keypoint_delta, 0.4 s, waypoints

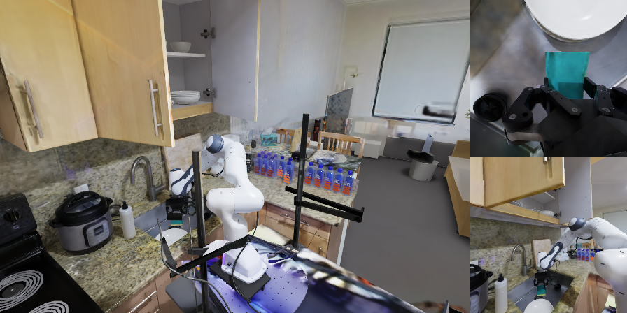R -387 953 1391, -1 100 -8, -99 -2 -16, 66. Camera 883, 0 34 94, 100 0 0

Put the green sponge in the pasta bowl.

R502488346481501532519502498
